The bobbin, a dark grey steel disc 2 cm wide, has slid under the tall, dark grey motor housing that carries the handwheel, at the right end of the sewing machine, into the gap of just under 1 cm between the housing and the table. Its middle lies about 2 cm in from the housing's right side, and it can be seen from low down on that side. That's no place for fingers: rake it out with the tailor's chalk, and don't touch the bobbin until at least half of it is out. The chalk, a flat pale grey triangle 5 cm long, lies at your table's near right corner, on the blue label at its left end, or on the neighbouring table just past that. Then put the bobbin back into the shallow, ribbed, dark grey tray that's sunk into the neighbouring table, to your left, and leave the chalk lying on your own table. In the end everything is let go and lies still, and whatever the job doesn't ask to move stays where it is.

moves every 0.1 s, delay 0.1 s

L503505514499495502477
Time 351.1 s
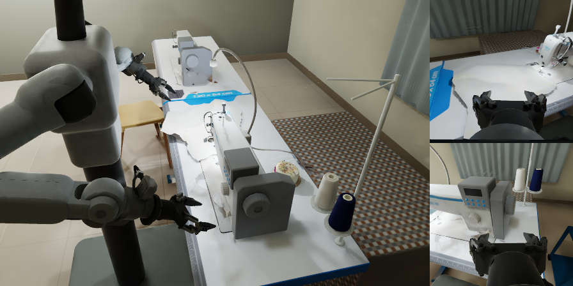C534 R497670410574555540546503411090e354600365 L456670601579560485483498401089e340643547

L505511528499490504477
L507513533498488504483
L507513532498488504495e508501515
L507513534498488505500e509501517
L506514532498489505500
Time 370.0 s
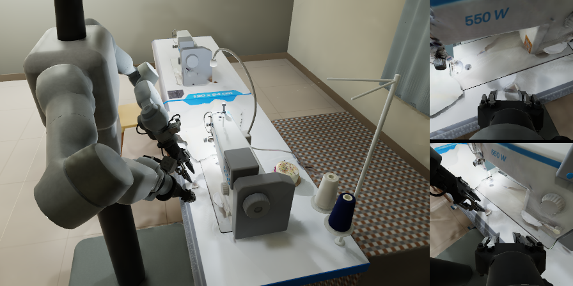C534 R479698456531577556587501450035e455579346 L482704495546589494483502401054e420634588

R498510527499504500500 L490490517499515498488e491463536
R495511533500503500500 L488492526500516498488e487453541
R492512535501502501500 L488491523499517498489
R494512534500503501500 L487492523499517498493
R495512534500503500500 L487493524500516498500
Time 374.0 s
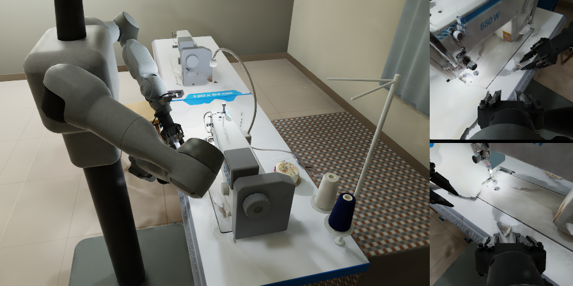C534 R480714485541578548575501434035e490605385 L471695517539584463430501429036e399592613

R500500500
R500500500
hold
hold
hold
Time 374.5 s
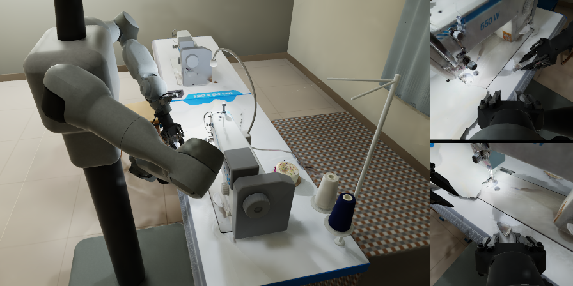C534 R480714486541578548575501434035e490606385 L471695517539584463430501429036e399592613

R500500500500500500495
R500500500500500500495
R500500500500500500490
R500500500500500500490
R500500500500500500490
R500500500500500500490
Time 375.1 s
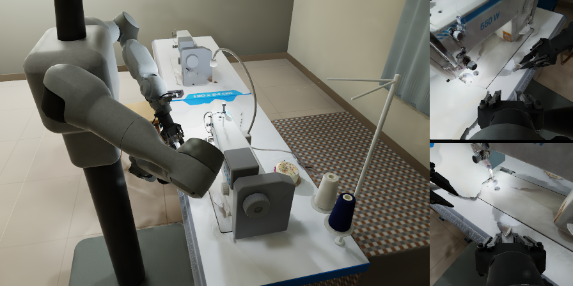C534 R480714486541578548575501434022e490605385 L471695517539584463430501429036e399592613

R500500500500500500490
R500500500500500500491
R500500500500500500495
R500500500500500500495
R500500500500500500495
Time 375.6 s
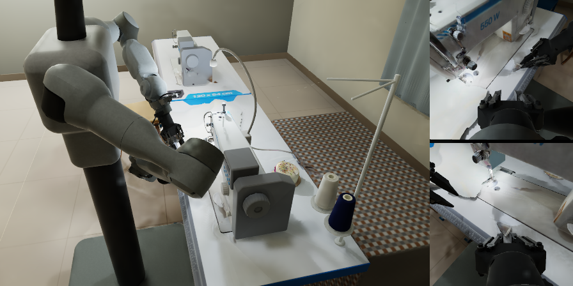C534 R480714486541578548575501434018e489604382 L471695517539584463430501429036e399592613

R500500500500500500505
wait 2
R499488482502498498500
R499475465504495496500
R501480454504495497500
R507487455504497498500
R509492458503498498500
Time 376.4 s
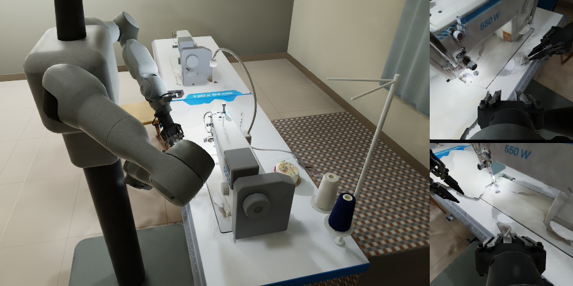C534 R479706474539572558581503442018e480594367 L471695517539584463430501429036e399592613

R511495459503497497500
R512498459503497497500
R515501456502498497500
R514501457503497497500
R515501457504497497500
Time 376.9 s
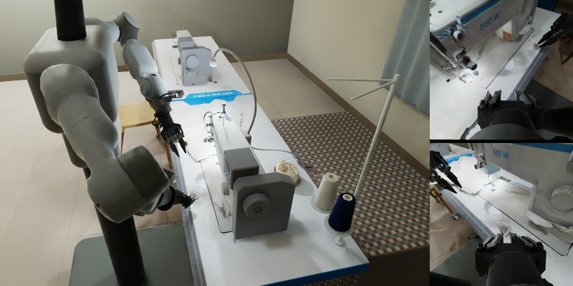C534 R482705457535566566587503451018e459583348 L471695517539584463430501429036e399592613

R516502455503498497500
R515501456503498497500
R515500458504497497500
R515501458504497497500
R516501458503497497500
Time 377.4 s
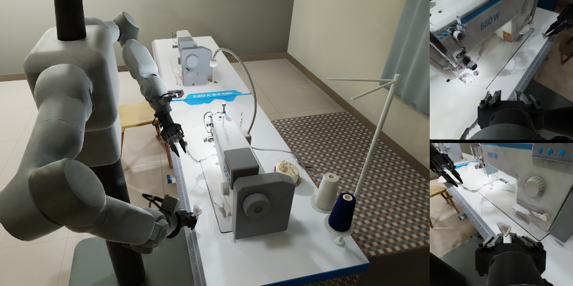C534 R486705439531559574591504459018e436580338 L471695517539584463430501429036e399592613

R514501458503496497500
R514501459504496496500
R514503459503496497500
R513504460503496498500
R513503464503495497500
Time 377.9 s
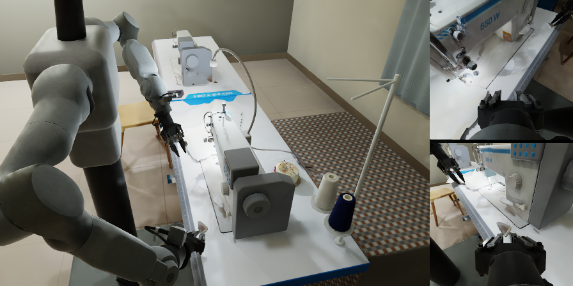C534 R492704420527551582594502467018e432580337 L471695517539584463430501429036e399592613

R516505466502494498500
R519506468503494499500
R519507471502495499500
R520509475502495499500
R521508476503496499500
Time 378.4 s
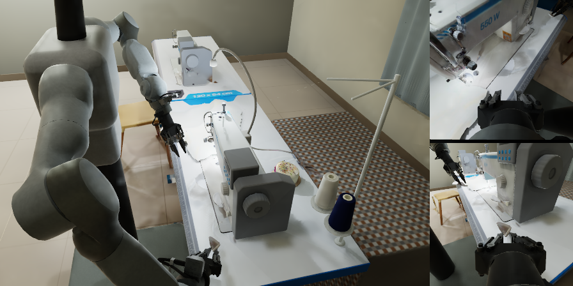C534 R502704406521547586597501475018e443583340 L471695517539584463430501429036e399592613

R524509475504496499500
R519509479504497499500e495539503
R518509479504498500500e497539505
R517509479504499500500e499536506
R515509484502500500500
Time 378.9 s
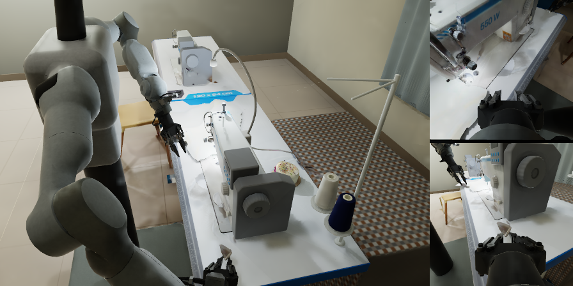C534 R511706398517542589598501481018e443594341 L471695517539584463430501429036e399592613

R510506493
R511502496501499500500
R509501496
R509501497501499499500
R507501498
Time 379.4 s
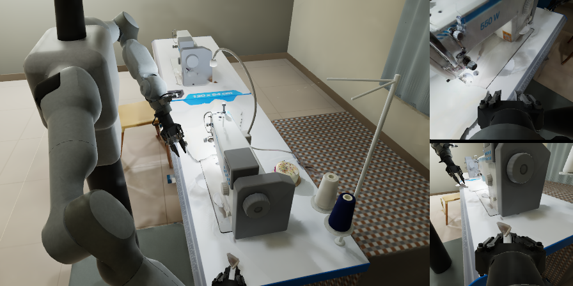C534 R515707395515541590599502483018e445602344 L471695517539584463430501429036e399592613

R508501498
R507500498501499499500e498514504
R506500498e497514504
R504501500
R499502501
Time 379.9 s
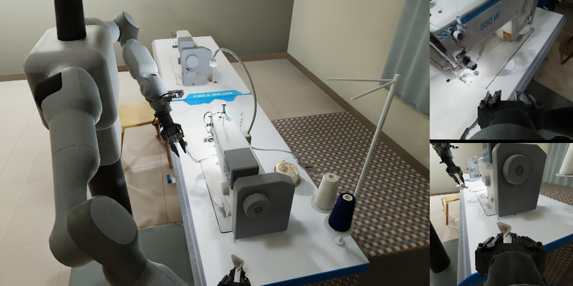C534 R518707394514540590599500484018e445606345 L471695517539584463430501429036e399592613

R499501501
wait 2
R512502509495498501500
R524503518490496501500
R529495522491496499500
R529494521491496499500
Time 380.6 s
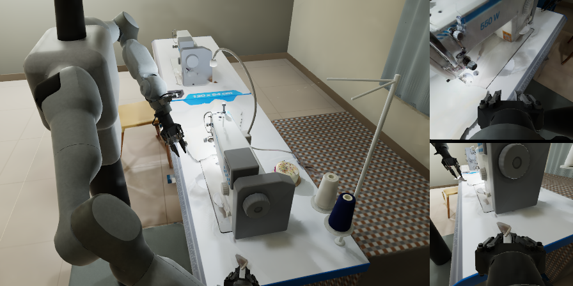C534 R524709398510550586599501488018e448605346 L471695517539584463430501429036e399592613

R529497521489495500500
R529496521490496499500
R530495524491496499500
R530498523489495500500
R529496524491495500500
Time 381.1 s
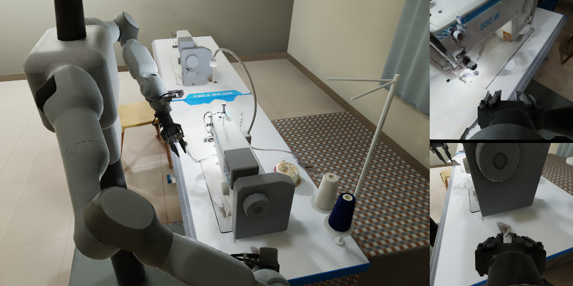C534 R537711405503568573600502494018e455605350 L471695517539584463430501429036e399592613

R525496524493496500500
R521499518493497500500
R518499515494497500500
R515499513495497500500
R511500509496498500500
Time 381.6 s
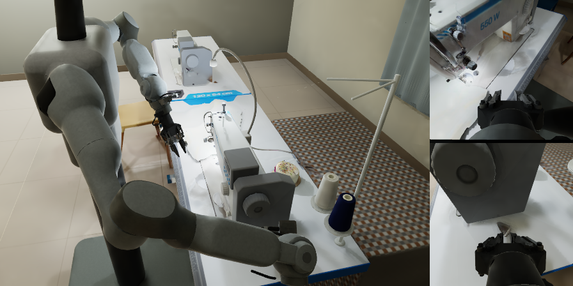C534 R547710412499576565600502500018e463607356 L471695517539584463430501429036e399592613

R508501508
R506503505
R505504504
R505504504
R505504504
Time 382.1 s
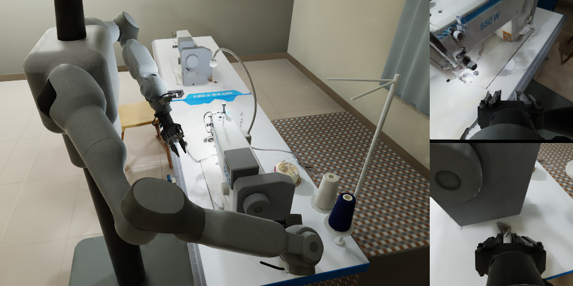C534 R550712415498577563600502500018e467609359 L471695517539584463430501429036e399592613

R505503504
R504503503
R502502502
hold
Re502495499
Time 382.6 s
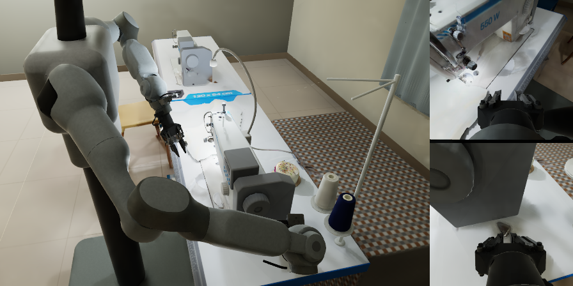C534 R552713416498577563600502500018e469610361 L471695517539584463430501429036e399592613

Re502495499
R501499498
R501499498
hold
hold
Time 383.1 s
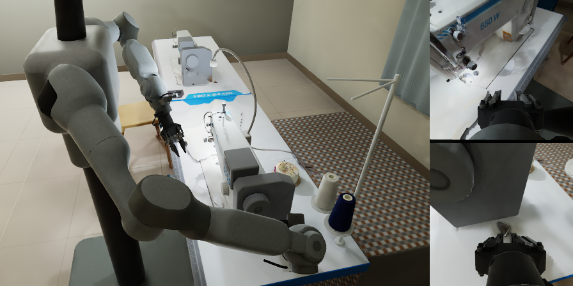C534 R551713416498577563600502501018e469609361 L471695517539584463430501429036e399592613

hold
hold
R501501500
R501502500
R500504501
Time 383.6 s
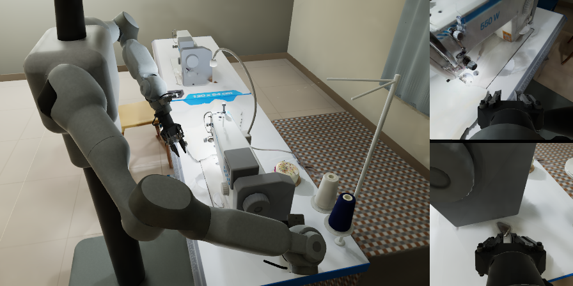C534 R552713416498578563600502500018e469609361 L471695517539584463430501429036e399592613

R499504502
R499505502
R499506501
R499506502500500499500
R499506502
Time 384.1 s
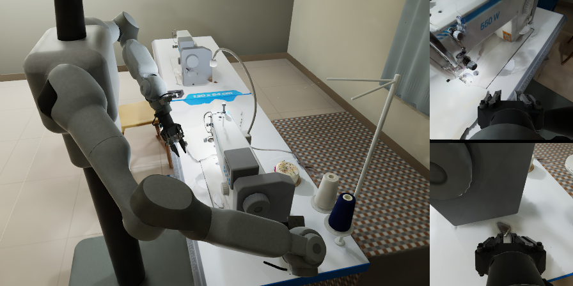C534 R552714416499577564600501500018e470609362 L471695517539584463430501429036e399592613

R500500500
R500500500
hold
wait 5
R497500503
R495500505
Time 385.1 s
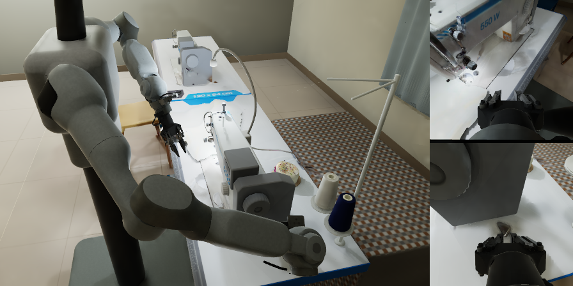C534 R552714417499577563600501500017e470609361 L471695517539584463430501429036e399592613

R494500510
R495500511
R495500515
R495500515
R493500513500499500500
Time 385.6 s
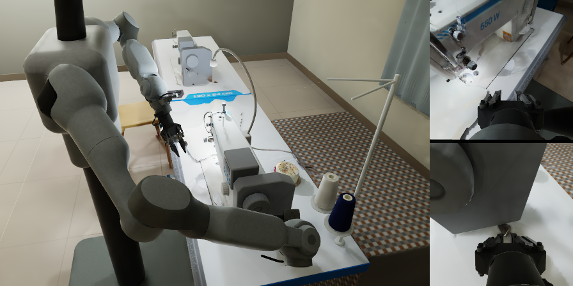C534 R551714423499577563600501500017e469609361 L471695517539584463430501429036e399592613

R491500510500498501500
R488500504500496500500
R486500499500495500500
R483500496500494500500
R483500494500494500500
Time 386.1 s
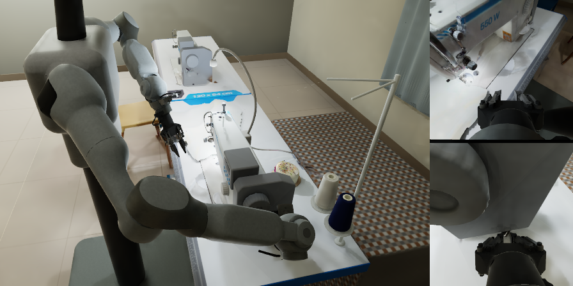C534 R545714426495577563600501507017e468609360 L471695517539584463430501429036e399592613

R482500495500491500500
R483500495500488500500
R485500495500486500500
R486500495500486500500
R486500495500485500500
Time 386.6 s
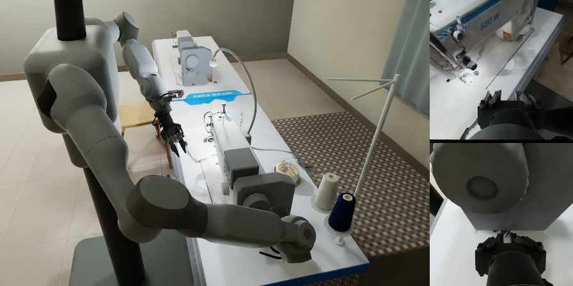C534 R536714423481577561596501529017e469608360 L471695517539584463430501429036e399592613

R486500494500485500500e512494508
R488500493500489500500e509492505
R489500489499492500500
R490500488500494500500
R492500488500496500500
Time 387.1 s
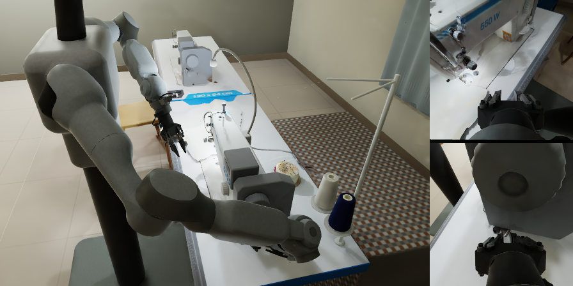C534 R529714420469577556588501547017e472606362 L471695517539584463430501429036e399592613

R494500490
R496500494500499500500
R496500494500498500500e503493499
R496500494e503492499
R496500492499498500500
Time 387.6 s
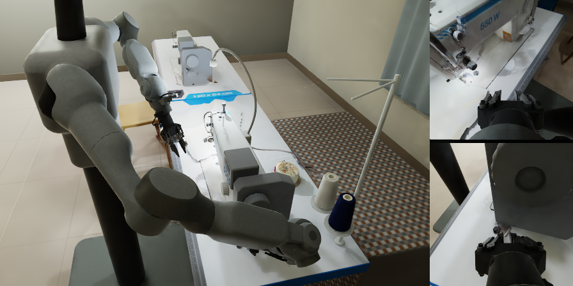C534 R527714417467577555587501550017e472605361 L471695517539584463430501429036e399592613

R496500492
R495500493500498500500
R497500495
R499500497
hold
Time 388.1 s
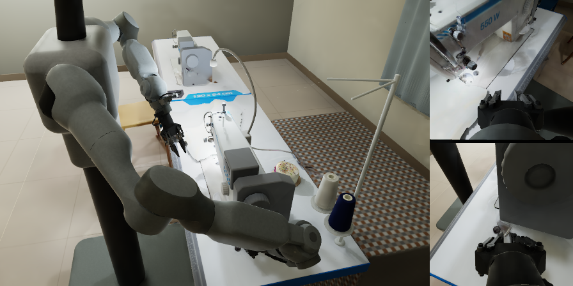C534 R526714415466577554585501552017e472604361 L471695517539584463430501429036e399592613

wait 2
R507500496500504500500
R513500493500507500500
R516500492500508500500
R510500496500505500500
R508499499500504499500
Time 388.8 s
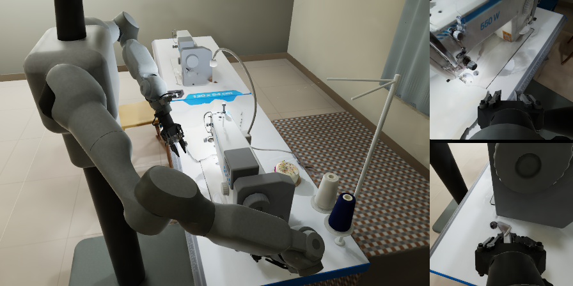C534 R530714412470577556589502545017e472604361 L471695517539584463430501429036e399592613

R508499500500504499500
R507499498500503500500e504495502
R507499497500503500500e505495502
R508500497500503500500
R508499499500503500500
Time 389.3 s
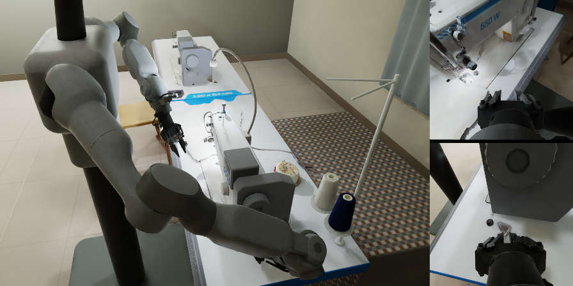C534 R533714411474577558592501539017e473603361 L471695517539584463430501429036e399592613

R507500498500503500500
R505499500
R503499501500501500514
R502499503500500500509
R501499503500500500506
